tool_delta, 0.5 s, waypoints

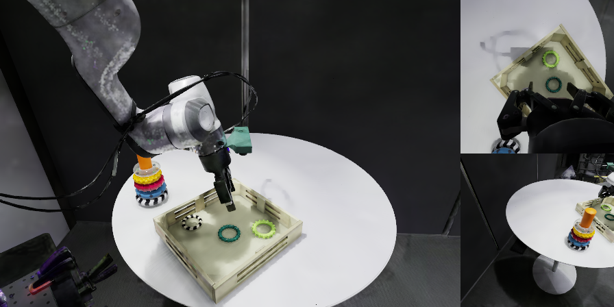R -2 474 586, 31 95 -7, 1 -8 -100, 87. Camera 568, -1 49 87, 100 2 0

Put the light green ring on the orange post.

R559523568516495478501
